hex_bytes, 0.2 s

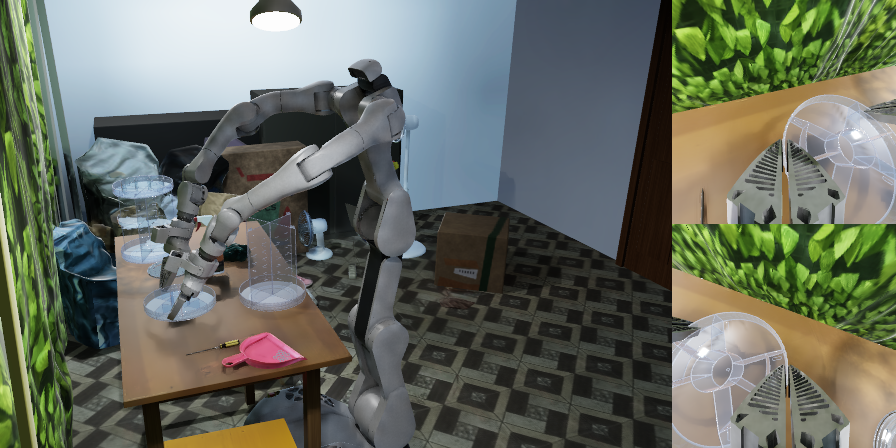R -584 901 1843, -29 91 -29, -69 1 72, 5. L -506 900 1648, -51 86 6, -2 -8 100, 7. Base. Camera 957, 0 34 94, 100 0 0

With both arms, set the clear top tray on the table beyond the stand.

7C580487F800800800FFF7B97F8879800800800FFF800800800
